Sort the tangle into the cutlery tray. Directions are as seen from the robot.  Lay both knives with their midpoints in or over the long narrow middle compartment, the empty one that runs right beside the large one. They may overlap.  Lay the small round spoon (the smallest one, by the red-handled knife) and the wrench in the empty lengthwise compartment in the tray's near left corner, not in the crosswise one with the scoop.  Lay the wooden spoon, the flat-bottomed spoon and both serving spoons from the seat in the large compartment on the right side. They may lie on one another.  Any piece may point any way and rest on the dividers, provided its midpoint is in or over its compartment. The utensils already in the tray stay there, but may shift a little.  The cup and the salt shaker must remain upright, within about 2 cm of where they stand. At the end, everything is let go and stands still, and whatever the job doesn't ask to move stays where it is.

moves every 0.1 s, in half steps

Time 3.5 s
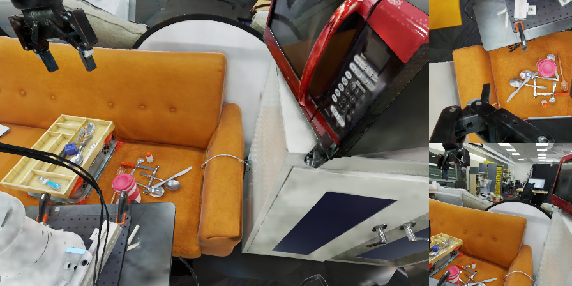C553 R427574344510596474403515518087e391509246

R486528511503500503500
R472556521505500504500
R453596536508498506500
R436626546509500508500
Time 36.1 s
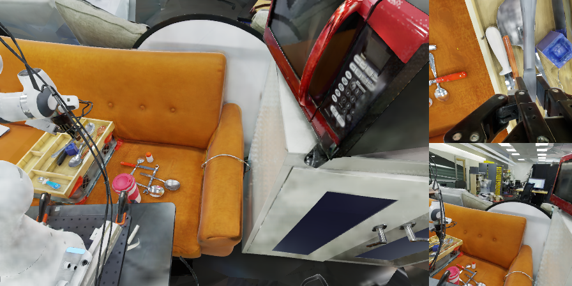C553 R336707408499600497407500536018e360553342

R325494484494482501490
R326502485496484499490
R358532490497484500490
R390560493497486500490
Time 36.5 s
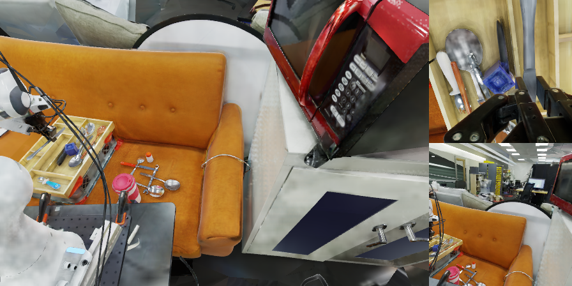C553 R313706406499600496404500527018e351556338

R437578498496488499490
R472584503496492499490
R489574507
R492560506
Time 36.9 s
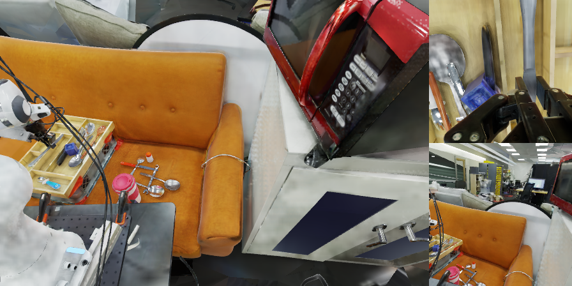C553 R307718404500600495402501522018e347567339

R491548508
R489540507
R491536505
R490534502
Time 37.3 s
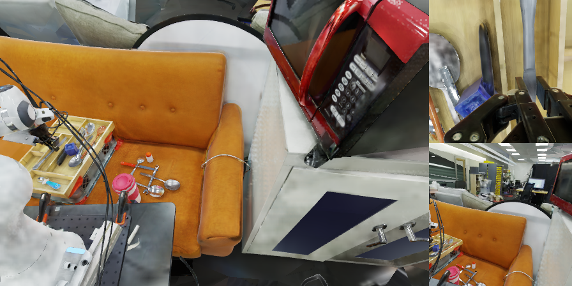C553 R307724405501600495402502521018e346574340

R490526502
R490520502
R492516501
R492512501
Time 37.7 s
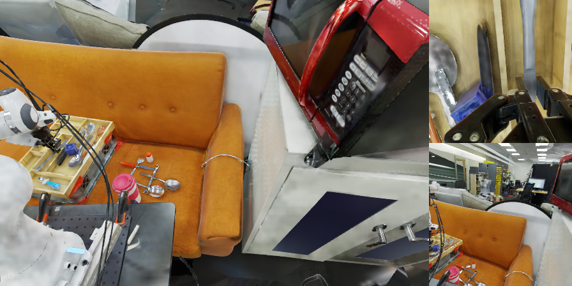C553 R307728405501600494402502521018e346577341

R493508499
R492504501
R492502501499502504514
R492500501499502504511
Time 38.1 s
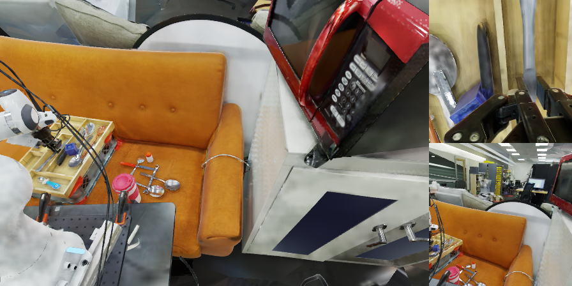C553 R307728405501600494402502521021e346578341

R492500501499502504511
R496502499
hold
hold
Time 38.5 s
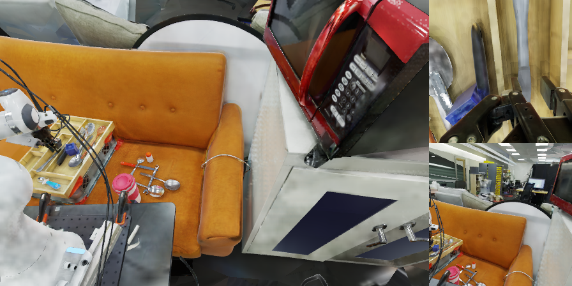C553 R306728405499600494403500522029e347578341

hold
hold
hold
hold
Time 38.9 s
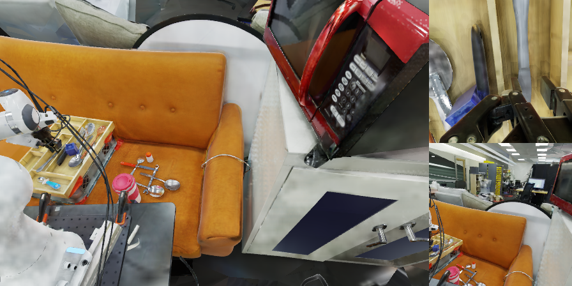C553 R306729405499600494403500522029e347578342

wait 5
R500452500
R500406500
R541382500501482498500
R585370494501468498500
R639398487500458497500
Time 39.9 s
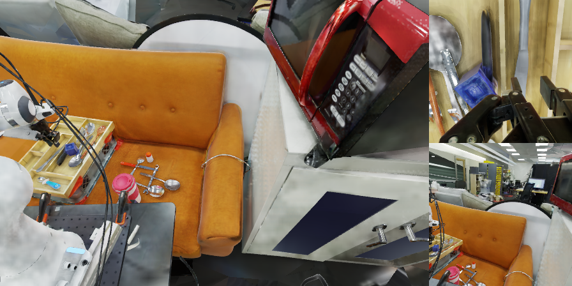C553 R309718409499600496401500512029e350569342

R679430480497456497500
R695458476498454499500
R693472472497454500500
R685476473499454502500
